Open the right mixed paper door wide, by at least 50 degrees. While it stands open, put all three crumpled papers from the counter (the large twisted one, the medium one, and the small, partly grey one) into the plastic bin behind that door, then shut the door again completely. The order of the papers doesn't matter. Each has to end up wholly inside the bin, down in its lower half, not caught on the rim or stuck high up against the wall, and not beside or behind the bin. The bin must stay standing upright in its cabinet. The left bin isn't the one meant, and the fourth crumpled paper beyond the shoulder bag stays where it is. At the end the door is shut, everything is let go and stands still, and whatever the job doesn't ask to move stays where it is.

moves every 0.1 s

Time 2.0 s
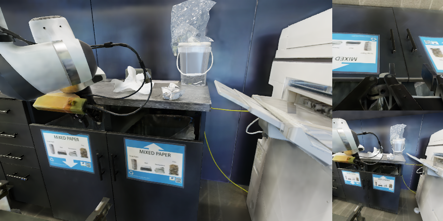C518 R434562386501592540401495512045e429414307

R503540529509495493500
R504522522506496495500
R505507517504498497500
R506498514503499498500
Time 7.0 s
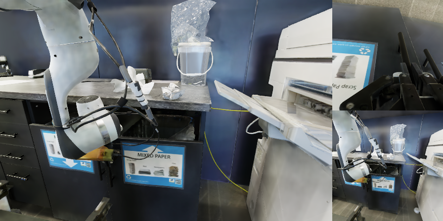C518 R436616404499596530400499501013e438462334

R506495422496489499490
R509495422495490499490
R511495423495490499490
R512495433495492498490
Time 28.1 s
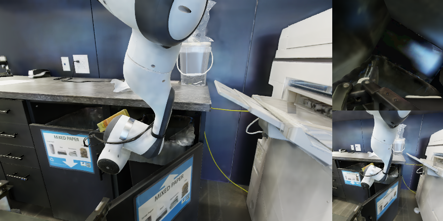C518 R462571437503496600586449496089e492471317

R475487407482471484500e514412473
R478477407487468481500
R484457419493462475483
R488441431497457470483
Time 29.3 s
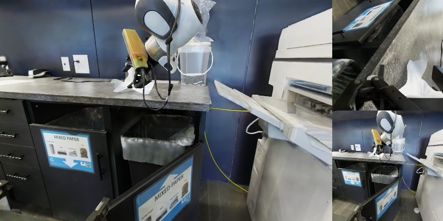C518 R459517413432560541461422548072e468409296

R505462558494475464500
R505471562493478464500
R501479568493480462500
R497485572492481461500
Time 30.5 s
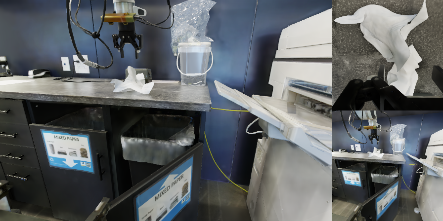C518 R456501453500599517402496521072e447430322

R504505504497501497500
R500506502497501497500
R499504503498501498500
R498498505
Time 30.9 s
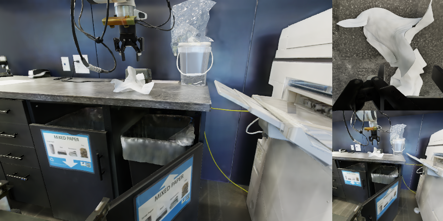C518 R457504453502599513402499521072e447433324

R498492506
R500489505
R501491503
R501495501
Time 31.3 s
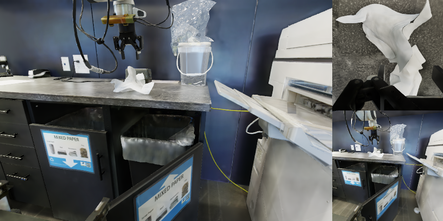C518 R457502455503599514402500522072e446434325

hold
R500501499
R500502498
R500501498
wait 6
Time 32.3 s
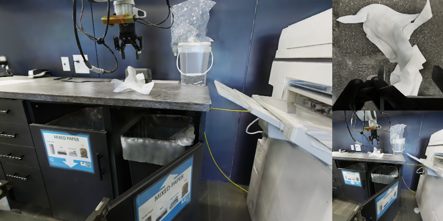C518 R457502454503599514403500522072e446435325

hold
hold
hold
hold
R500510501
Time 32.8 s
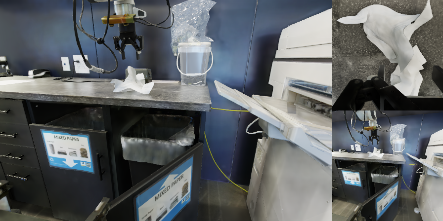C518 R457502454503599514403500522072e446434325

R500522502
R501540504
R501552506
R501550508
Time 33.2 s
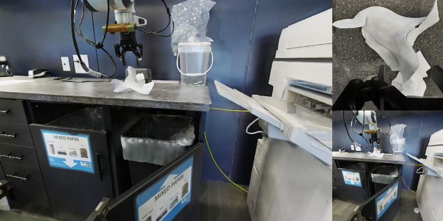C518 R457512454503599513403500522072e446435325

R501543510
R500526509501499500460
R499513509501499500460
R498504508501499500460
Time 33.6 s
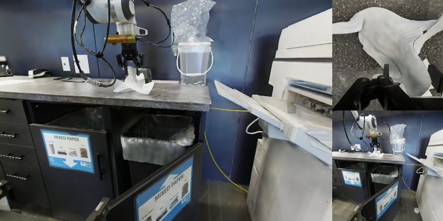C518 R458520454503599512403501522055e447438327

R498501508502499500460
R498501508502499500460
R498501508502499500460
R498502507501499500468
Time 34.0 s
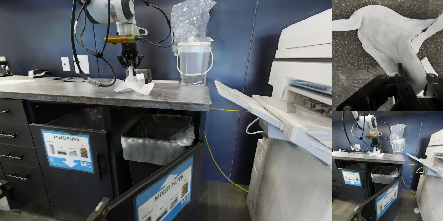C518 R458520455503599513403500522019e447438327

R498502506501499500478
R499503505500499500484
R499503504500499501486
R499503503500499501486
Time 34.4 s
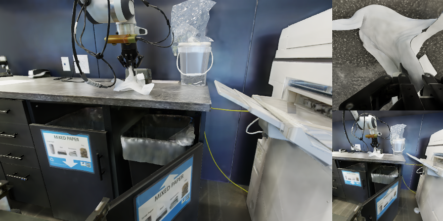C518 R458520456504599514402500522014e446439327

R499503501500500501486
R499503499
R499503499
R499503499
R499503498
R499491498
R499479497
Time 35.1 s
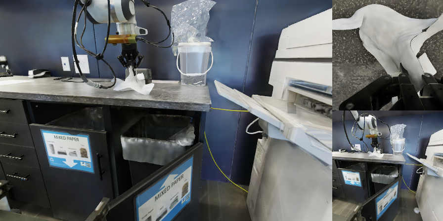C518 R458519457503599515402500522014e446440328

R499468496
R500459494
R501466492
R501475491
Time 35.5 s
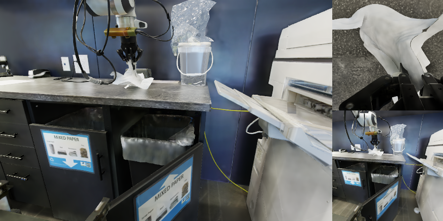C518 R457513458502599516402499522014e446439327

R502485490
R502491490497500499490
R503492489497500499490
R503492490
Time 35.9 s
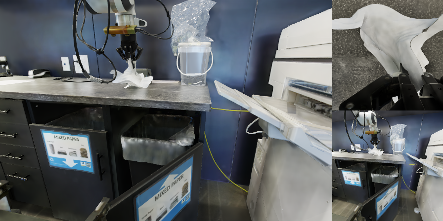C518 R457511457502599515402499522013e446439327

R503492492
R502493493
R501495495
R500498496
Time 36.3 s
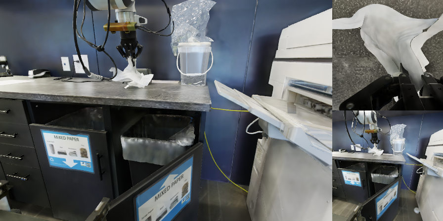C518 R457508456502599514402499522013e446438327

R500501497
R501503498
R501503498
R501502499
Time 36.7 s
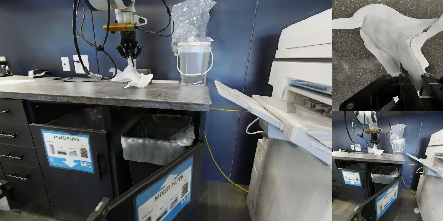C518 R457509455502599513402499522013e446437327

hold
hold
R501499502
R501499502
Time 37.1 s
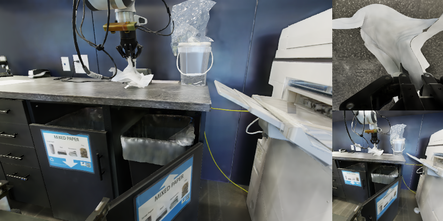C518 R457509455503599513402500522013e446437326

R500500502
R500500502
R500501502
R500500502
hold
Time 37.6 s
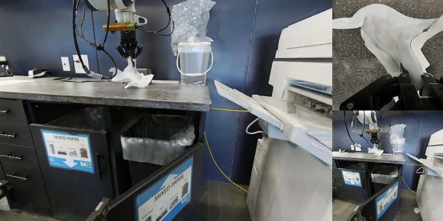C518 R457509455503599514402500522013e446437326

hold
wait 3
R500499494500504502490
R500498488500507504490
R500496474500515509490
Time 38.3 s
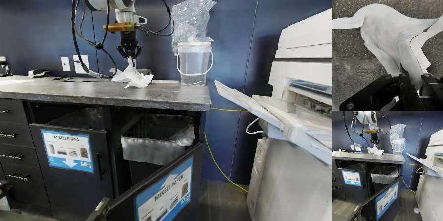C518 R458509455503599514403500523013e446436326

R500494462501522513490
R500492446501530518490
R500491433502536522490
R498494417501544525490
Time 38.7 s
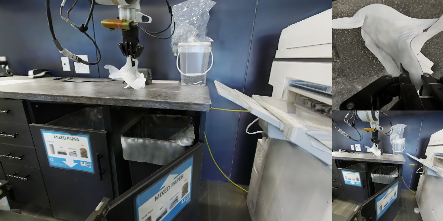C518 R459507445492598518415484550012e448421315

R497498405501550527490
R495510392498555529490
R493525381494557531490
R491544374489559533490
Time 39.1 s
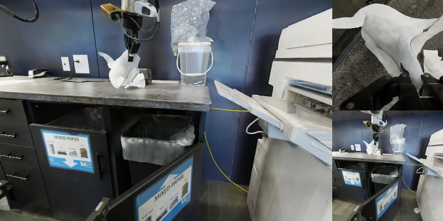C518 R461503423477592530460463584012e448404296

R491553374486559533490
R493553388486559533490
R496543406488559532490
R498542425491558533490
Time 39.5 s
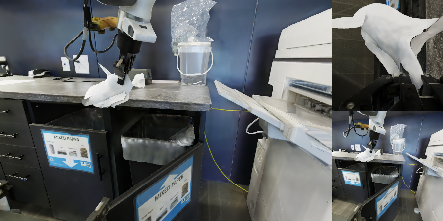C518 R460522390465587534526474593012e448396281

R500546439493557534490
R502553458497552534490
R504539479500535524490
R507545491503533523490
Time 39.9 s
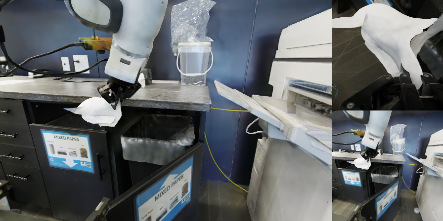C518 R460537373461578548573494568011e450397281

R509556508508533526490
R511571517512535530490
R519582532516533531490
R526588545517531529490
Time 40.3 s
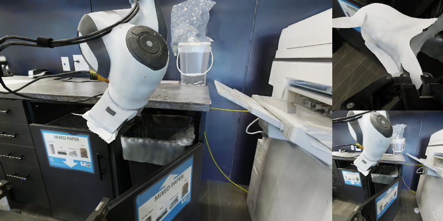C518 R460555372460562568590514540011e458406295

R532582563518528525490
R533576576517525522490
R530557585516521517490
R526540589515518513490
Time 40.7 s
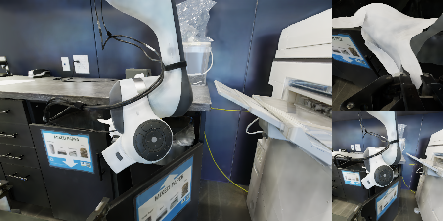C518 R467573383467546582593528522011e471426313

R523520587513515509490
R522506583512514506490e506541520
R522497577511513505490e502531516
R521494571510512504490
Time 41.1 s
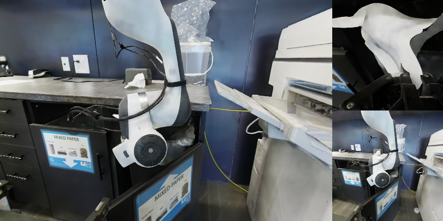C518 R472577403476536590594531513011e473438319

R518497567509511503490
R516501565508511503490
R515506563508511502490
R514510563508510501490
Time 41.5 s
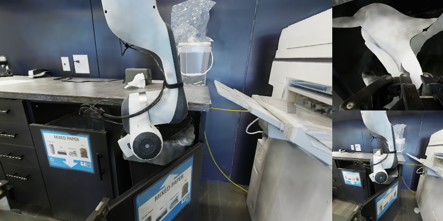C518 R476575419485529595595530506011e472443323

R514513562510510501490
R515514561511510500490e510552512
R514514554510509499490e514550508
R515513546509508499490
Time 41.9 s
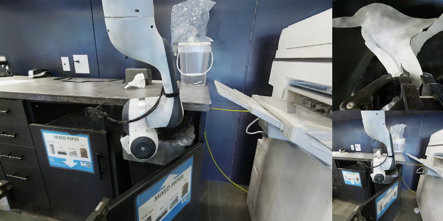C518 R476576431489522597596529504011e472451326

R517510534507507500490
R517506525505507501490
R515503519504506501540
R512501516504505501540
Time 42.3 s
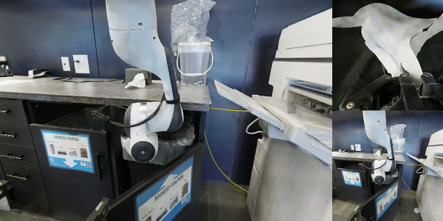C518 R478579436492519598596529502016e473457326

R511500515503505501540
R510500514503504501534
R509500512503504501525
R507501509502503501517
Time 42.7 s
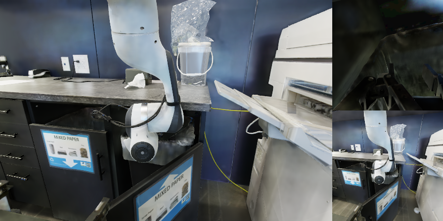C518 R480579439495517598596529500051e474459326

R504501505501501500508
R501500502
hold
R498499500
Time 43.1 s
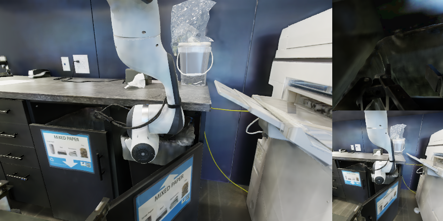C518 R481579440496516599596529499055e475461326

R498499499
R498499499
R498499499
R498499499
R498499499
R498499499
R498499499
R498499499
R498499499
R498499499
R499498499
R499499499
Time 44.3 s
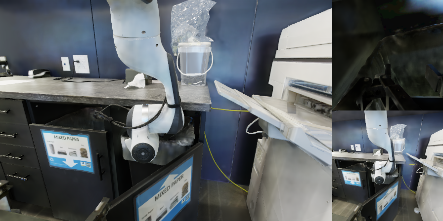C518 R480579440496516599596529499055e475461326

hold
hold
hold
hold
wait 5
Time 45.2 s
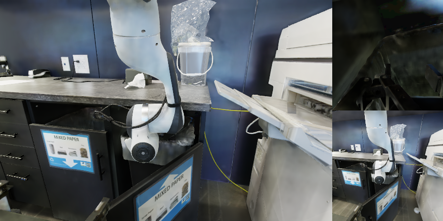C518 R480579440495517599596529500055e475460326

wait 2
R497496493500499500500
R495493486499497499500
R488485470499493496500
R484477456498489493500e510460484
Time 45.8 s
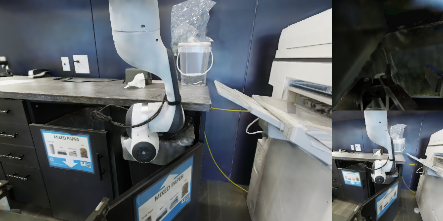C518 R478579435491519598596527503055e475456325

R478465441499483490500e509445478
R474456430499479487500
R472446424499473484533
R469440421500469482533
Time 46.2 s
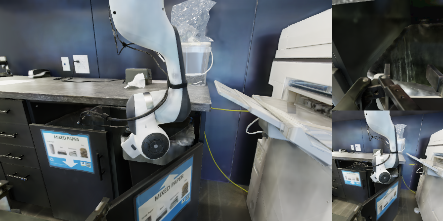C518 R471571416470526592595515526062e476441319

R466431429500464479531
R465426438501460476522
R466423458502456471514
R468424475501453466505
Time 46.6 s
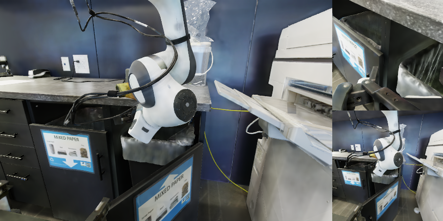C518 R462551398442538572576493564089e470420308

R471431502501452462500
R474438523500452460500
R479452548500455457500
R485464567501457455500
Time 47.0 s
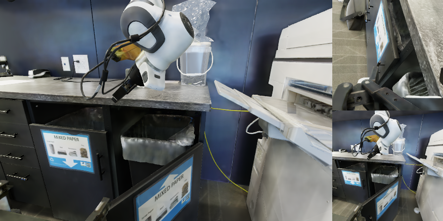C518 R454532402435565540527470592089e457408300

R489478582502460453500
R491487591503461452500
R493496597506464451500
R495503601507465450500
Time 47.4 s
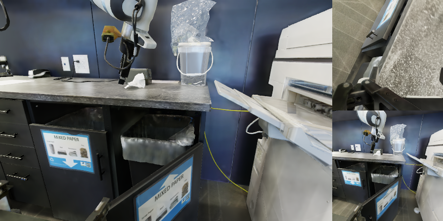C518 R450522424465591523471466590089e446411306

R496508601509467450500
R497509601511469450500
R497509596512471452500
R497509590512473454500
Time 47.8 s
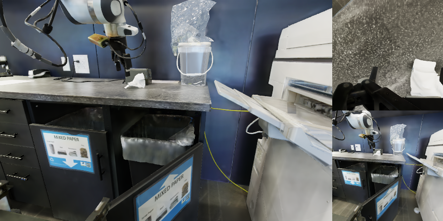C518 R448519450505595530432481571089e434422317

R498510574510478462500
R499511561508483469500
R502512541504489480500
R504512527502494488500e499531517
